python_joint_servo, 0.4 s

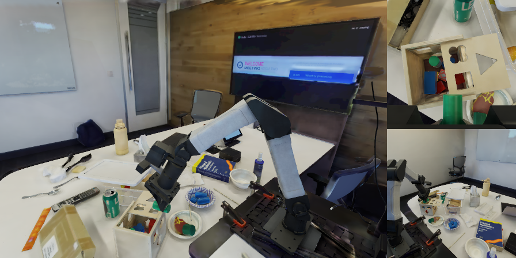R joints 38 114 76 -25 7 15, 341 259 194, 42 18 -89, 38 -92 -1, 27. Camera -91 567 678, 66 -67 -34, -70 -71 4
arm.servo_j([0.671, 1.988, 1.326, -0.444, 0.121, 0.254])
arm.gripper.move(0.027)

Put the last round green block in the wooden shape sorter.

arm.servo_j([0.703, 2.027, 1.433, -0.477, 0.074, 0.147])
arm.gripper.move(0.021)
